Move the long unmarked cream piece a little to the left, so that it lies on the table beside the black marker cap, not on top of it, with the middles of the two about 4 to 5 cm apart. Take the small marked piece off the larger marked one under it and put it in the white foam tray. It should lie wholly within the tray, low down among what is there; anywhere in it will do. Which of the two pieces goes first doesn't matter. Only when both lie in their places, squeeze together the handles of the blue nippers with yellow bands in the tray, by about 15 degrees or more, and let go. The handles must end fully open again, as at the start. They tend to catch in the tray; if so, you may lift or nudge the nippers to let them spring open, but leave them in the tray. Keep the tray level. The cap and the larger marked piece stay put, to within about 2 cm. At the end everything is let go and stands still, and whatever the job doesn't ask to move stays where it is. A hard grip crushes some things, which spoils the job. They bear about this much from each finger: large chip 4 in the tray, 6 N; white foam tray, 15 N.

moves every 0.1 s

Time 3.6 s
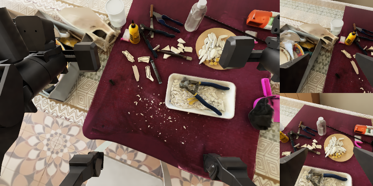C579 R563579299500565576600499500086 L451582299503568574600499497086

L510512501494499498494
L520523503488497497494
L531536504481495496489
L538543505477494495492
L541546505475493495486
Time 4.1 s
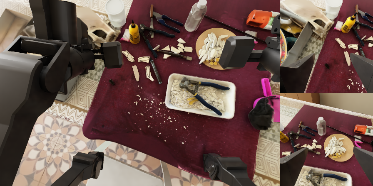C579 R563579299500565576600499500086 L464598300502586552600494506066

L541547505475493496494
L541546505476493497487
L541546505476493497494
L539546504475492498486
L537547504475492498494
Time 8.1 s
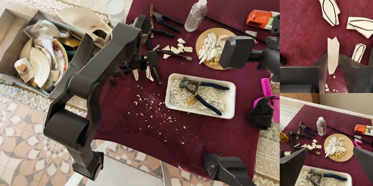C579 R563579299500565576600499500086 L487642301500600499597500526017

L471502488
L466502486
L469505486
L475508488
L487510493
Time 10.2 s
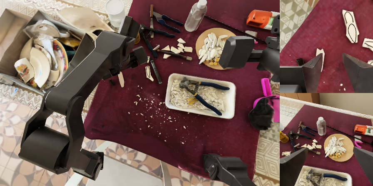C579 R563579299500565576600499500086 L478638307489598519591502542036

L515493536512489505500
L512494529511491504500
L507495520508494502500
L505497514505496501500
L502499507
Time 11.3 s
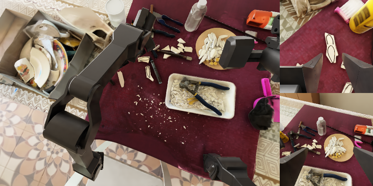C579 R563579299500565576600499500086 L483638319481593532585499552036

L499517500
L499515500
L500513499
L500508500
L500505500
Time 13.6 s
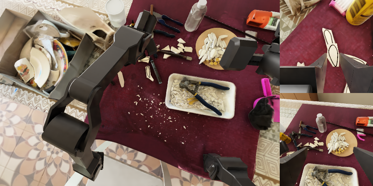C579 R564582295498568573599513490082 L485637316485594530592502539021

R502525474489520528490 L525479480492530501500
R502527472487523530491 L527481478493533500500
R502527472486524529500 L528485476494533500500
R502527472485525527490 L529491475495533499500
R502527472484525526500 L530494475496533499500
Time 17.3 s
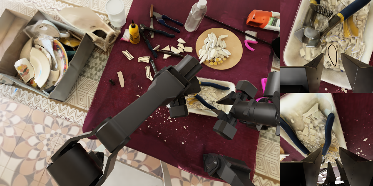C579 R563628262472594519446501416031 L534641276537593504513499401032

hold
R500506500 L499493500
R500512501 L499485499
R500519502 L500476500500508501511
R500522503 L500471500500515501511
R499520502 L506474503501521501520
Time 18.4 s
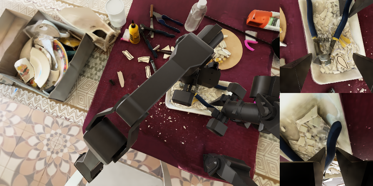C579 R563639263472594520446502416016 L544628282535592484462499407080

R500498500505500497487 L514501508500512499509
R500495500511500494493 L510500506500509499500
R500494500513500493493 L504500502500504499500
R500494502513500494493
R500496501508500496490
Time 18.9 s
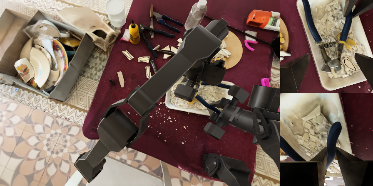C579 R563637263481592535448520417013 L547628284535592481453499412084

R500498501503501499490
hold
hold
hold
hold
L505505497501500501500
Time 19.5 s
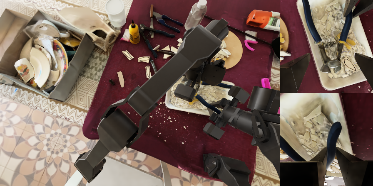C579 R563637263481591536447521418013 L547628284535592481453499412084

L511510495
L514516493502500501500
L513519493
L509516495
L506511497
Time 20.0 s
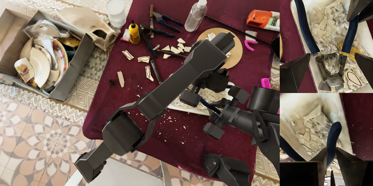C579 R563637263481591536447522418013 L553635280534592483453501412084

L504507499
L503505499
L500504497500500500492
L498502497501499500492
L497502496500499500483
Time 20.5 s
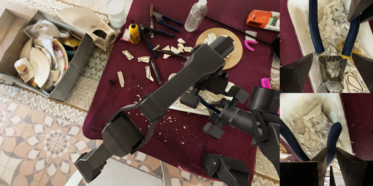C579 R563637263481591536447521418013 L553637279534593484453501412071

L497501494500500500492
L497501495500500500484
L498501496500500500492
L499501498500500500495
hold
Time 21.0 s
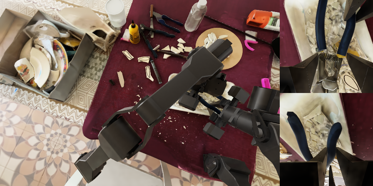C579 R563637263481591536447521418013 L552637278534593484453502412053

hold
hold
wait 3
L501499502500500500517
L503500504500500500517
L503500507500500500523
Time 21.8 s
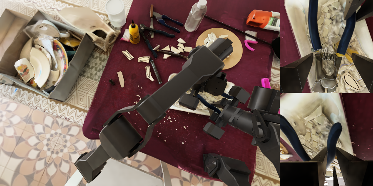C579 R564637263482591536446522419013 L552637278534593484454501411075

L505499508500500500514
L499494507500500500508
L494488506
R498502498497500502490 L487481505
R498504497493502504490 L480475507
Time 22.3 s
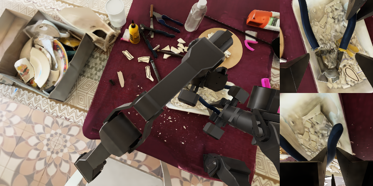C579 R563637263480592534446519418013 L550632281534593483454501411086

R498504498491503505490 L465476501
R498504497490503505490 L454476494
R499504497492502504490 L458483491
R500503498495502502490 L467488493
R500502499497501501519 L484495496
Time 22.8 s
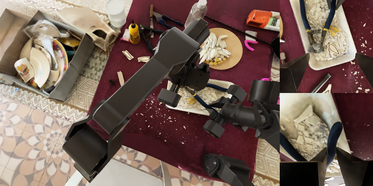C579 R562639262474593525442506418014 L532622279535592483454501411086

R500501499499501500519 L494499500
R501501499499500500517
hold
hold
hold
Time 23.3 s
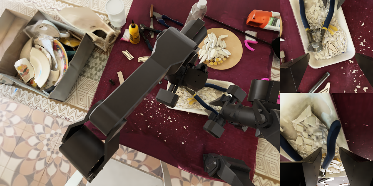C579 R562639262474594524442504418032 L531622279535592483454501411086

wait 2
R502495499
R503489497
R507475491500501499509
R510464487500500499509
R509464485500500500509
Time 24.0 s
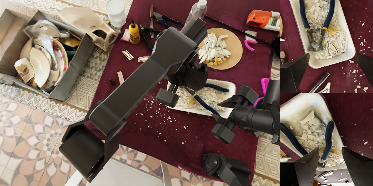C579 R565628258475594523442505419042 L531622279535592483454502411086

R508470486
R504484492
R501495498
hold
hold
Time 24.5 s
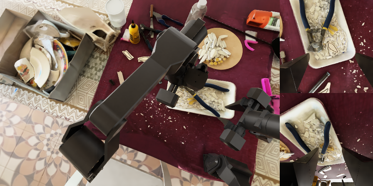C579 R566622256475594524442505419043 L531622279535592483454502411086

hold
hold
hold
hold
hold
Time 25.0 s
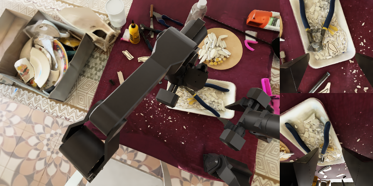C579 R566622256475594524442505419043 L531622279535592483454502411086

hold
hold
hold
hold
hold
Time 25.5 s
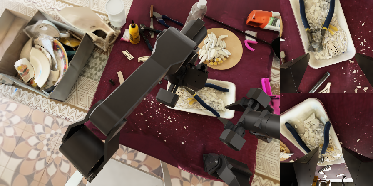C579 R566622256475594524442505419043 L531622279535592483454501411086

done
